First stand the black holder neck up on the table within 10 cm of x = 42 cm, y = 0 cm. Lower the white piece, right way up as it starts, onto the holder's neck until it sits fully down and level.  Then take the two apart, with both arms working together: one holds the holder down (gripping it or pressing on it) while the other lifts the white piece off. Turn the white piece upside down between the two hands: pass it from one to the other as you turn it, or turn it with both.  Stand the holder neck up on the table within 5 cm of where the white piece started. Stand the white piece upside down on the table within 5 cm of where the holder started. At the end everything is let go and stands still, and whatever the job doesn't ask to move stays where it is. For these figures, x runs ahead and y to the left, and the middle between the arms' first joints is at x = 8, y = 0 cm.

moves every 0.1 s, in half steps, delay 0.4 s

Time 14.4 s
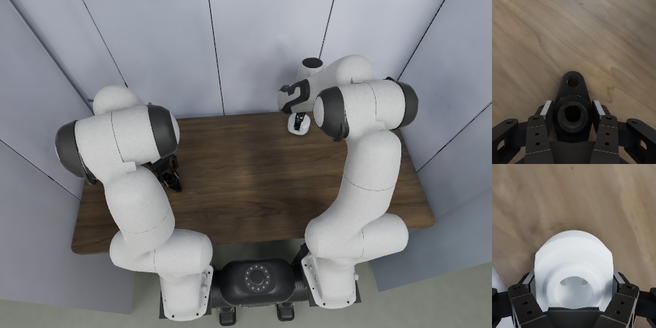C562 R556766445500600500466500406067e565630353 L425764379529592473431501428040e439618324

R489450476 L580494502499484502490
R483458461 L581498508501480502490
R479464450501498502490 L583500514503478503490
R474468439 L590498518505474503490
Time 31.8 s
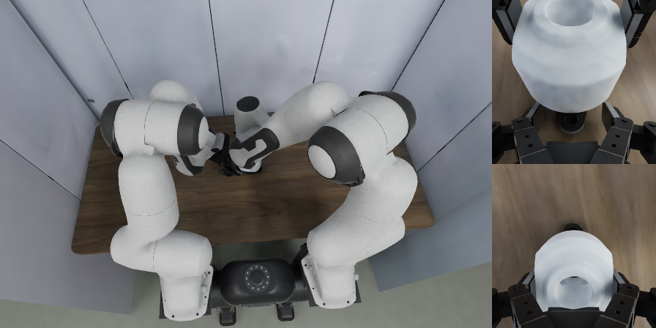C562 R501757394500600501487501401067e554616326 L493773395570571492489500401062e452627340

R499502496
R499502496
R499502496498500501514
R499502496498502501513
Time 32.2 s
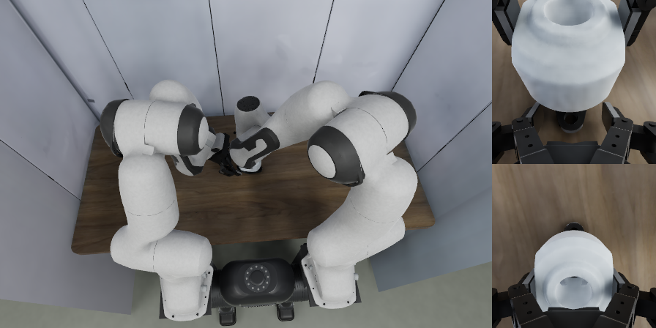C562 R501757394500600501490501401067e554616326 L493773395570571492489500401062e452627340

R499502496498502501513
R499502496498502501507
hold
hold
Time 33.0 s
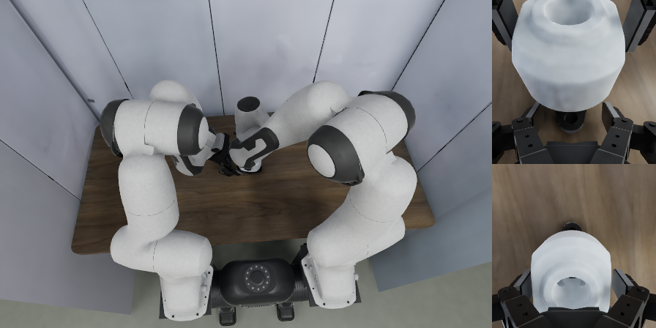C562 R501758394500600500489500401080e554617327 L493773395570571492489500401062e452627340

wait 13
R500498500502500499460 L501502502500500500460
R502498499500500500460 L501502502500500500460
R502498499500500500460 L501502502500500500460
R501500498500500500460 L501502502500500500460
R501500498500500500460 L501502502500500500466
R500500500502500499460 L501502502500500500466
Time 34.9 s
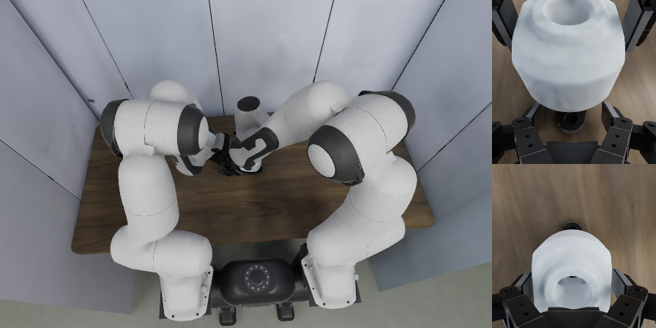C562 R501758394499600500489500401067e554617327 L493773395570571492489500401040e452627340

L501502502500500500466
hold
hold
hold
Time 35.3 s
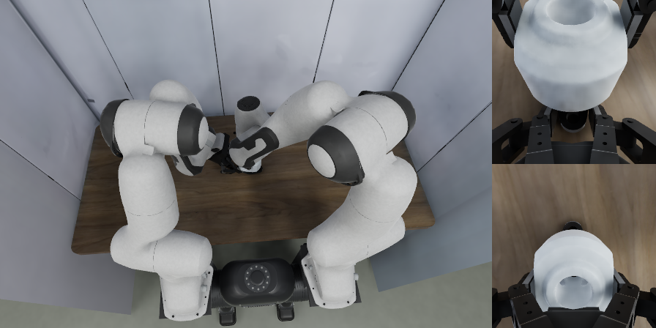C562 R501758394500600500489500401067e554616326 L493773395570571492489500401034e452627340

hold
R500492500 L501504502
R500484500 L501508502
R502474499 L501508502
R502466499 L501508502
R501452498 L501508502
R501442498 L500508500
R510434497500500515490 L500508500
R517430495501500527490 L500508500
R532444495505498538490 L500508500
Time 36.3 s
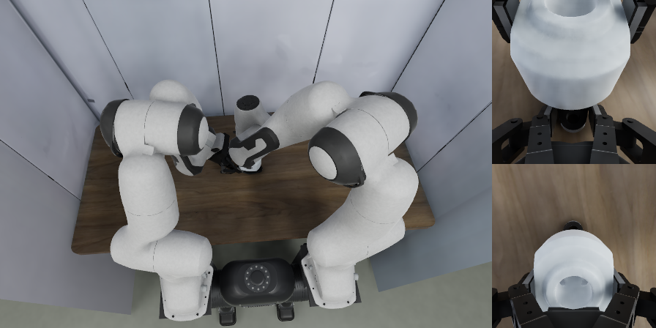C562 R501754394500600501489501401067e555615323 L493773395570571492490500401034e452627340

R548460492506500544490 L500508500
R554474493509500547490 L500508500
R555482495511502547490 L500508500
R546484495512502549490 L500508500500500500540
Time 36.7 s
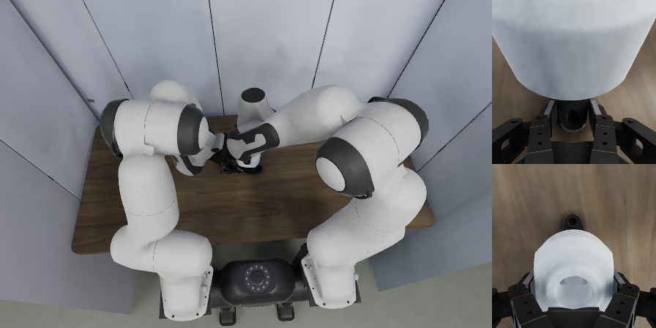C562 R501746394485599500489498401067e558613316 L493773395570571492490499401034e452627340

R534484494510502549490 L500508500500500500540
R521484494510500549490 L492496500501500496540
R512482492508500550490 L484482503500500492540
R505480494508498550490 L469448509501500481531
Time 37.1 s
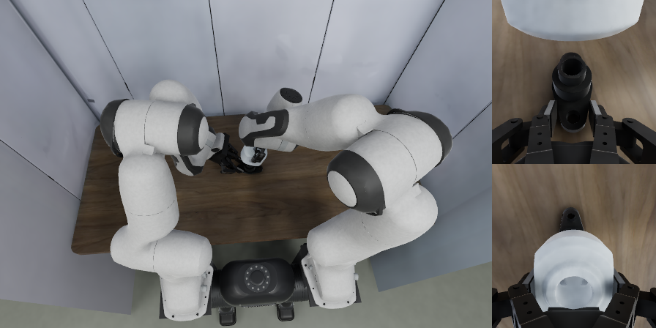C562 R508743393463593502489498401067e562612310 L493773395570571492490499401034e452627340

R501480496506500548490 L456418513500500473519
R499482498505500540490 L453414511500500473507
R496484499506500542490 L460400505499502467500
R494486502507500546490 L476390496499502459500
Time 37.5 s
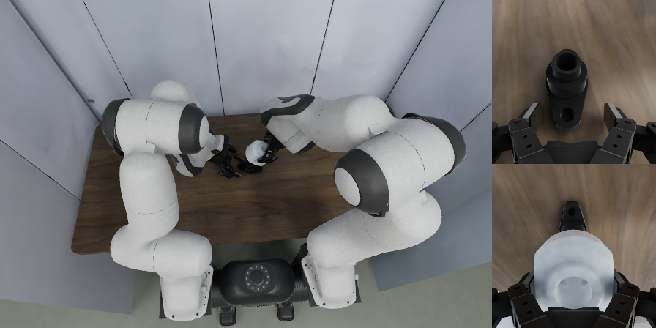C562 R511743393440580506489500401067e565611309 L492774394572569491490498401078e451628341

R495490504506502550490 L495386491499504452500
R498496509505502553490 L505388488498504449500
R499504513505502553490 L511394487498504449500
R498508515504502551490 L514404490496504451500
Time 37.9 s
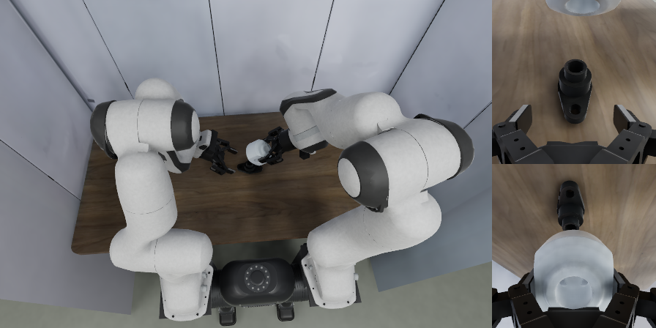C562 R510739392424565508490500400067e567611310 L487764397583555492492499400085e445628341

R499514517502502537490 L510430493498504463500
R499516519501504533490 L512444497497502468500
R496510524502502529490 L514450498498502471500
R495506526504502528490 L514450498498502471500
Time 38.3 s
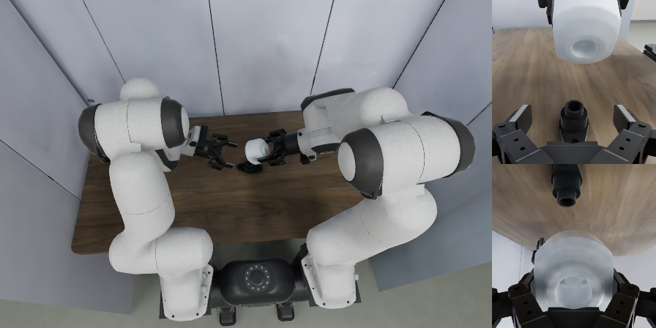C562 R510736390409540509490500400067e568612317 L489749396596528491491499400085e440628342

R500508527503502524490 L512452499499502475500
R501510527502504520490 L508456498500502479500
R501510527502504522490 L506460498499500482500
R501508525503504526490 L503460497499500482500
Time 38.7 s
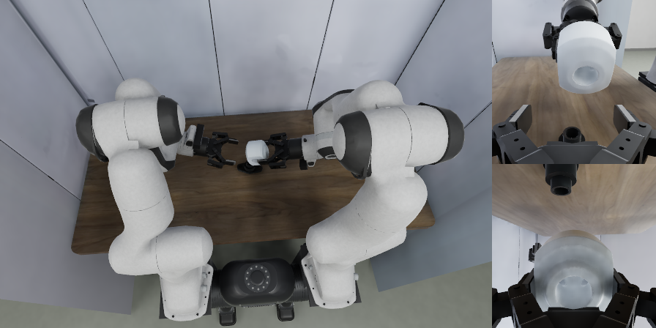C562 R509736389404528509491500400067e568614324 L491745395598516490490499401085e438630344

R501508525503504530490 L503458497499500482500
R503512524502504529490 L503460497499502484500
R505516524503504526490 L501468498501502487500
R505516524503502526490 L501472498500502492500
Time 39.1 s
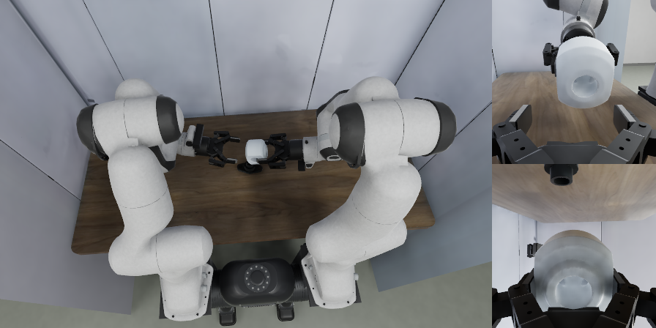C562 R508735390402518509491500400067e567617331 L492742395599507490490499401085e437632346

R503516524501502518490 L499476498
R505516524501502512490 L499476496
R504516522500502506490 L499476496
R504510520502502506490 L499474496
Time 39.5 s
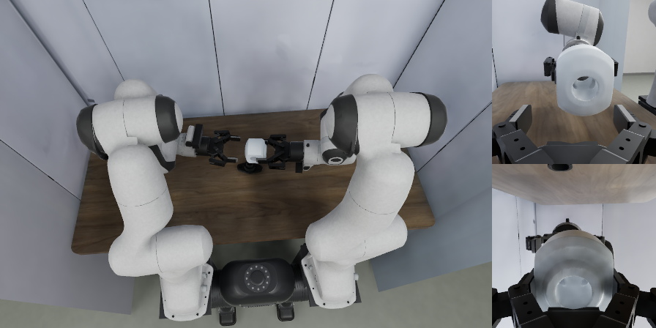C562 R508734390401504510490500400067e567620339 L493740395599502490490499401085e436633347

R503508518 L499478496
R503508518 L497484497
R504510515 L499488496
R503512512 L498490494
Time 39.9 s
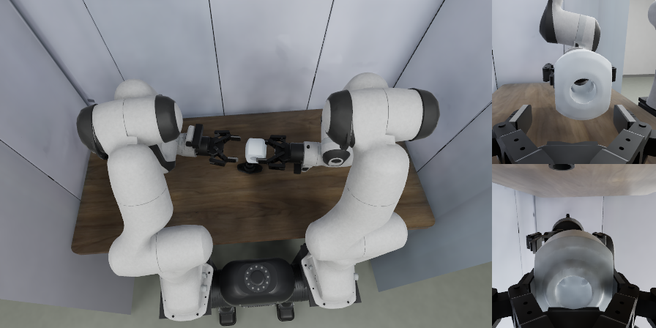C562 R508735391400501509491500400067e567623343 L493739396599500490490499401085e436633347

R502510506 L500492494
R501504502 L500494494
L500498492
R500494500 L500500492
